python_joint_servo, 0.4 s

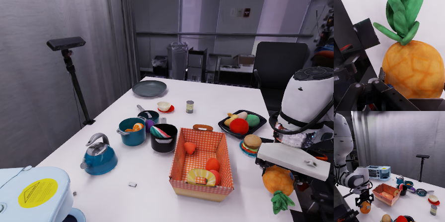R joints 10 12 0 -165 -4 172 124, 306 63 63, -10 -2 -99, 94 -34 -9, 76. Camera 518 512 525, 27 -81 -51, -95 -32 0
arm.servo_j([0.178, 0.203, 0.006, -2.877, -0.068, 2.996, 2.166])
arm.gripper.move(0.076)

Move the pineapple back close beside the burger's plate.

arm.servo_j([0.070, 0.203, -0.004, -2.868, -0.206, 3.021, 1.820])
arm.gripper.move(0.037)
